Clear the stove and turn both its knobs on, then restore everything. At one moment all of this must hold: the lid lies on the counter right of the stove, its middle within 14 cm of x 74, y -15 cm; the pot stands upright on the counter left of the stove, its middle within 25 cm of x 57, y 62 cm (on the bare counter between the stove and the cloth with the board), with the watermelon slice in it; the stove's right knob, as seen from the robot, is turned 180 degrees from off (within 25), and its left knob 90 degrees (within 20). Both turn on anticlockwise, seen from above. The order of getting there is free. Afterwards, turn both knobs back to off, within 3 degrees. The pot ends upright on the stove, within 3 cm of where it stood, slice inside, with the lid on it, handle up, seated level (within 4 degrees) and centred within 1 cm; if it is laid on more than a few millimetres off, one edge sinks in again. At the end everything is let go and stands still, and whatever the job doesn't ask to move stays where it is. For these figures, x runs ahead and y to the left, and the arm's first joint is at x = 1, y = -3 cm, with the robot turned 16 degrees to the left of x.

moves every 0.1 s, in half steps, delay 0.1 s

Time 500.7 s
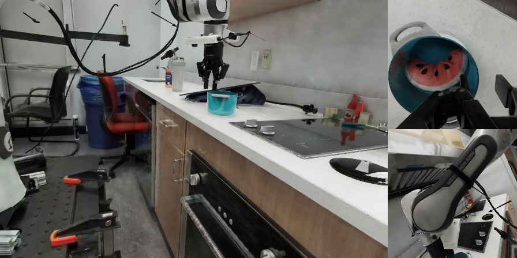C515 R518518480499600498424500565038e452422385

R505532502
R505530502
R505530502
R505530502
R506528503
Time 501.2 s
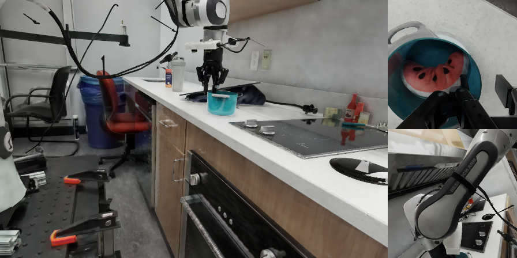C515 R518522480499600498424500565038e453423385

R506522503504504498462
R506516503504504498462
R506512503504504495466
R506510503504504495475
R506510503504504495484
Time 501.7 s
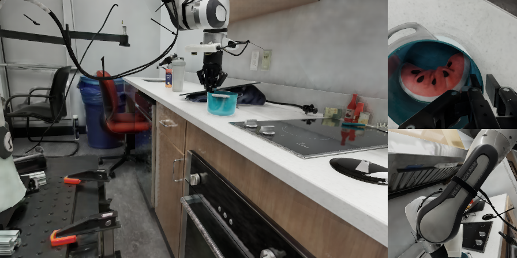C515 R518524480499600499424500565006e454424386

R504508500504502498494
R502508499
R499508498
R498508496
R498508496
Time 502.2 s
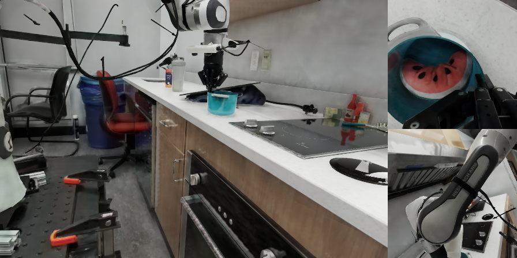C515 R519524481500600500425500566004e453424386

R498508496
R498508496
R498508496
R498508496
R498508496
R498508496
R498508496
R498508496
R498508496
R498508496
R498508496
R498508496
R498508496
R498508496
R498508496
R498508496
R498488496
R498470496
R498446496
R496422497
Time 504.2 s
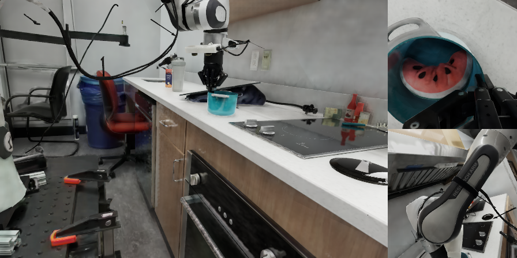C515 R520523481501600500425501566003e453423385

R500390491
R502362483
R521378462
R538406444498498505497
R553438429498496508497
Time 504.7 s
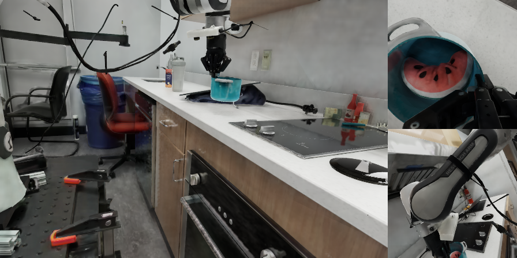C515 R523507478504600501426503567003e451419382

R540464443498496508497
R540476443498494510497
R540478443500494509497
R546478437500494509497
R535476450500494509497
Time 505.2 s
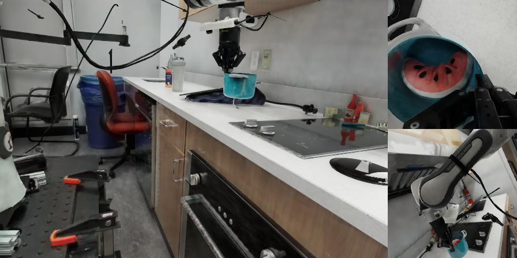C515 R534505467504600500426503567003e452418378

R537476446500494509497
R541474444500494509497
R549474438500494509497
R536474452500494509497
R540474452502494508497
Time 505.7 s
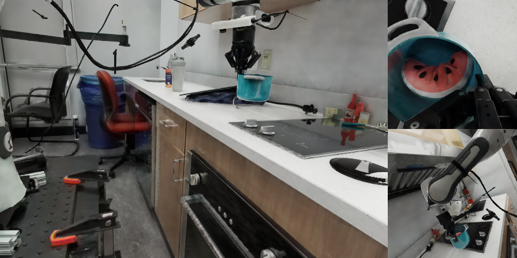C515 R544505455504600499426503568003e455418375

R544476450502494508497
R551478443502494508497
R540478456502494508497
R544484454503494510497
R548490454503494510497
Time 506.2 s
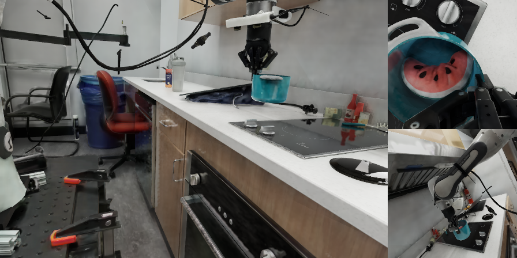C515 R553504445505600499426504568003e457419372

R556492448503494510497
R543492461503494510497
R529518473503494510497
R515538485503494510497
R508548494503494510497
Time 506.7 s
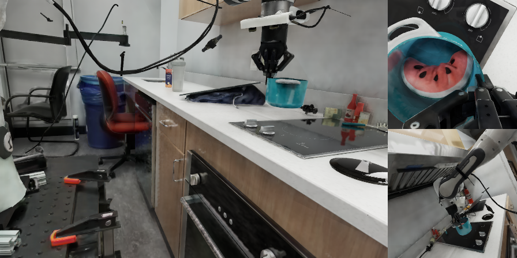C515 R561508436503600498426504568003e461421370

R504550500504494507497
R504542503505494504497
R502526504504494503497
R499518503504494503497
R500512500504494503497
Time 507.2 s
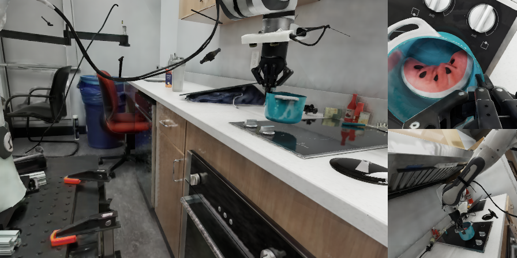C515 R561518436501600498426502567003e463424370

R500510500504494503497
R502504499504494503497
R502504499504494503497
R502504499503494501497
R502506499503494501497
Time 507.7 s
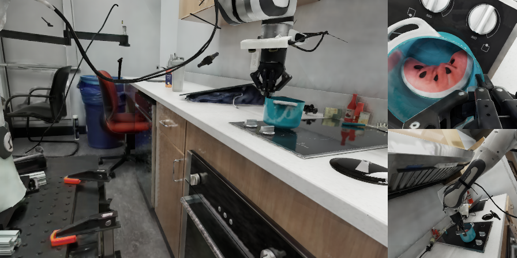C515 R560521436501600498426502567003e464424371

R502508499503494501497
R502504499503494501497
R503500501504496503497
R502500499504496503497
R502500499502496504497
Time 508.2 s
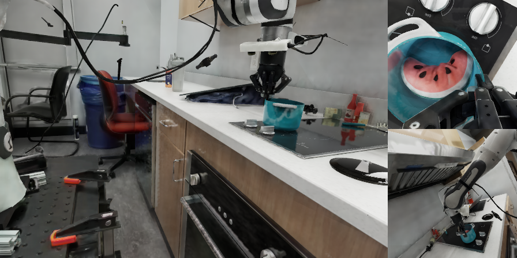C515 R561522436501600499426502567003e464425370

R502500499502496504497
R500500500502496504527
R500500500502496504527
R500500500502496504525
R499496503504496503516
R498492505503498501507
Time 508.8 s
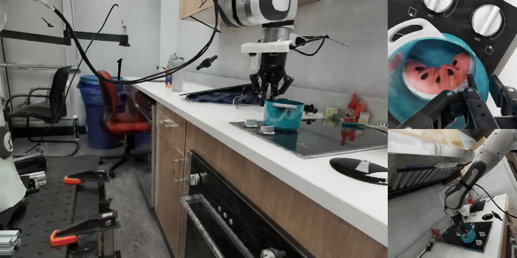C515 R561523435501600499425501566031e464425370

R498492508
R499492507
R500494504
R501494502
hold
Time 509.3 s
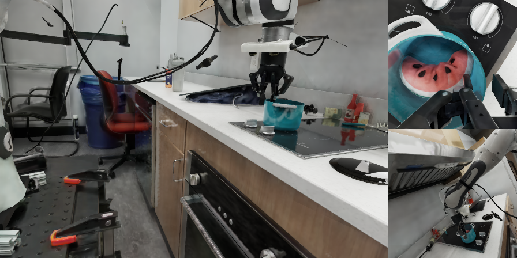C515 R561523436501600500424500565031e464425370

hold
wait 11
R499478498
R499456498
R503424485
R506398469
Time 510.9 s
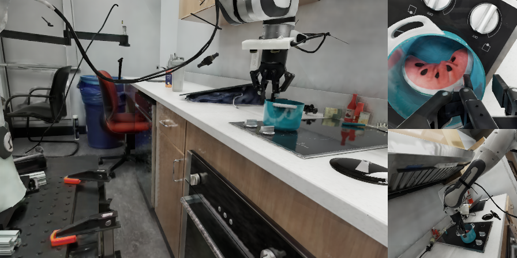C515 R561519435500600500425500566031e464424369

R513418443
R520448419
R524482404
R517506421
R512514421501500502506
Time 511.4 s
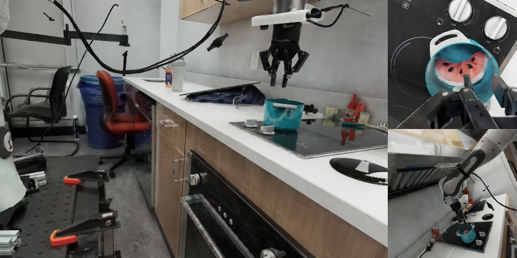C515 R566507423501600500425501567031e461420365

R511512422501500502506
R513508414
R508504430
R510502425
R511502422
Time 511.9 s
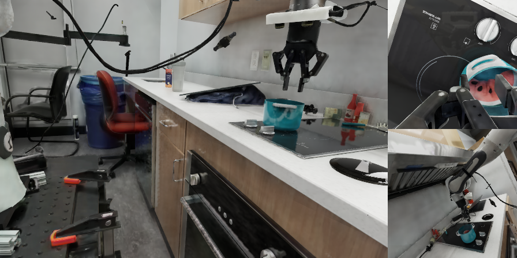C515 R569508409499600499426500568037e462419360

R515504413
R510504429
R514506427503498496506
R514506425503498496506
R519506415
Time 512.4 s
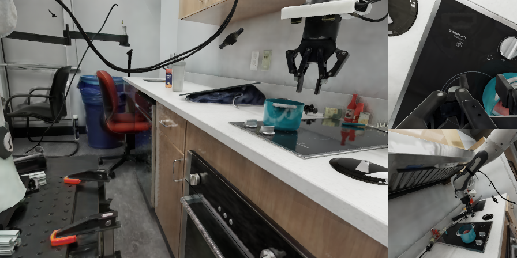C515 R573508394499600499427500568043e462418356

R514506432
R516506428
R517506425
R521504416
R519504433
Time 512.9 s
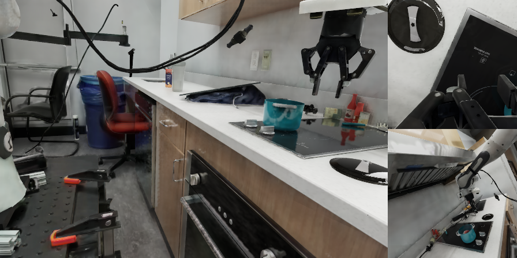C515 R576508379498600499427500568043e463418351

R520504431503500496505
R523504429503500496505
R528504420
R526504434502498495500
R529518439503498496500
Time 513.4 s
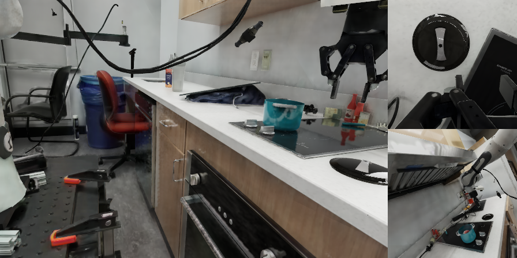C515 R579508364498600499428500569048e463418348

R528532451503498496500
R529540457504496495500
R532544463504496495500
R532540470503498494500
R530540480503498494500
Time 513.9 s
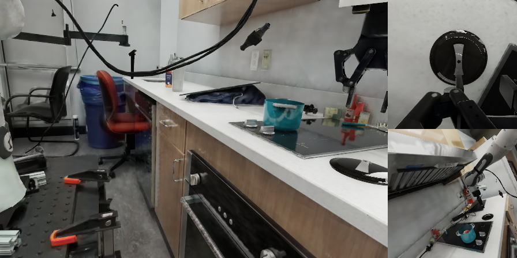C515 R580512355498600499428499569048e464419345

R527536490503498494500
R525534496503496494500
R522534499503496494500
R521534498503498494500
R520534496502498495500
